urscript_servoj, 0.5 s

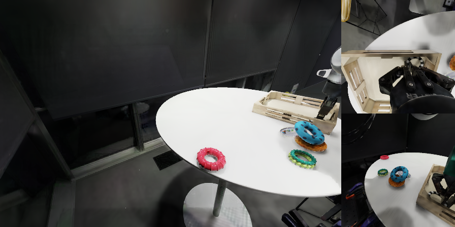R joints -14 9 -21 -137 4 146 -48, 414 -287 32, 2 0 -100, -18 98 0, 11. Camera 282 555 372, 77 -42 -47, -50 -87 -4
servoj([-0.2509, 0.1597, -0.3603, -2.3980, 0.0754, 2.5503, -0.8361])
rq_move(222)

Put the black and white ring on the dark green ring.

servoj([-0.1646, -0.1499, -0.2792, -2.4822, -0.0857, 2.3241, -0.7910])
rq_move(254)
